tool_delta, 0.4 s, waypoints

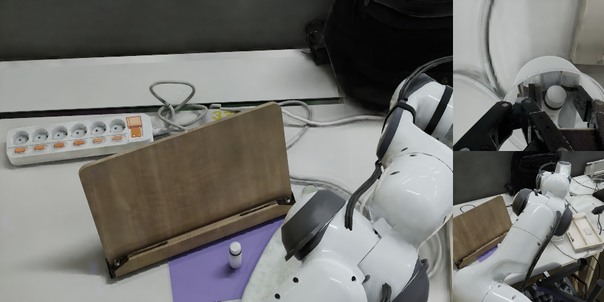R 435 1301 803, -5 100 0, -7 0 -100, 46. Camera 1365, 0 83 55, 100 0 0

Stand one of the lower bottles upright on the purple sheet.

R500500500500499500460
